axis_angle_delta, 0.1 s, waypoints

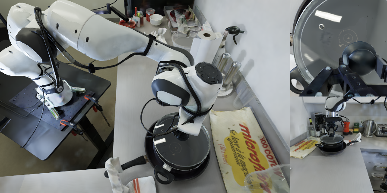R 754 24 182, 0 -1 -100, 65 76 0, 47. Camera 733 -277 778, -27 54 -80, 90 44 -1

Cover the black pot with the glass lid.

position: 0.8 -0.6 0.9; rotation: 0.57 0.21 0.80 1.4; gripper: 0.7
